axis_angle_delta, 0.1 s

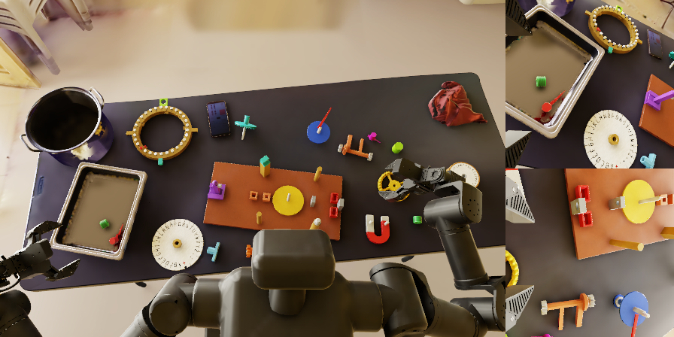R 408 -364 155, 28 37 -89, 93 -32 16, 78. L 187 608 242, 53 -27 -81, -82 -42 -40, 108. Camera -47 52 1351, 39 2 -92, 1 -100 -2

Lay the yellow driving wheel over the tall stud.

right position: 1.8 -3.6 -3.5; rotation: -0.72 0.65 -0.24 12.7; gripper: 7.4
left position: 0.0 0.0 0.0
